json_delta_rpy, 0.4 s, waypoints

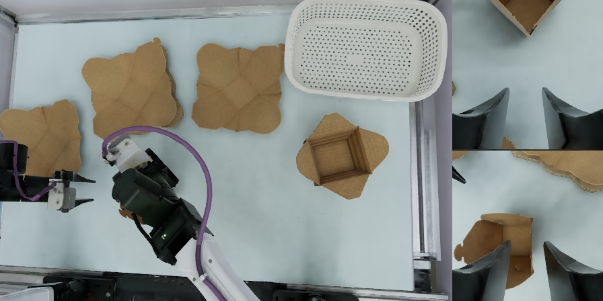R 307 76 157, 46 58 -67, 67 -72 -17, 41. L 269 250 92, -4 -75 -66, -100 4 1, 41. Camera 295 -193 872, 10 13 -99, 2 -99 -13

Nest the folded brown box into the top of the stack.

{"right": {"position": {"x": 1.5, "y": 5.6, "z": -22.9}, "rotation": {"roll": 1.2, "pitch": -0.8, "yaw": 0.5}, "grip": 0.55}, "left": {"position": {"x": 0.5, "y": -0.7, "z": 0.5}, "rotation": {"roll": -0.3, "pitch": -0.1, "yaw": 0.1}, "grip": 0.46}}
